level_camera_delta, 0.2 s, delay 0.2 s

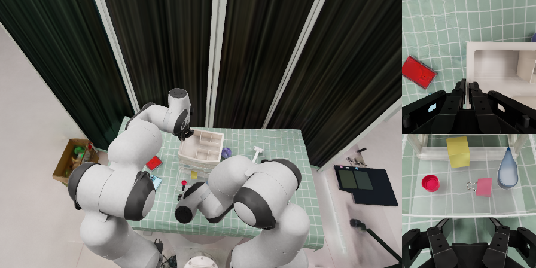R -21 1178 384, 9 87 49, 98 0 -19, 54. L -79 972 625, -1 100 0, 98 1 -18, 5. Camera 1210, 2 83 56, 100 -2 0

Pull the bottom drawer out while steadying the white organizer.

R500499496500500500531 L500500500500500500495
